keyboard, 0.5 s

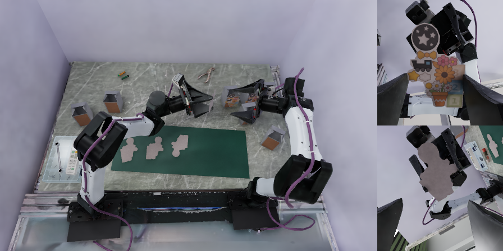R 210 660 470, -84 34 41, 8 84 -53, 87. L 116 682 480, 94 -18 29, -17 -98 -7, 73. Camera 952, 5 87 49, 100 -6 0

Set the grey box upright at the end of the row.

R> d93 f49 s13 i4 e1 l34 L> x6
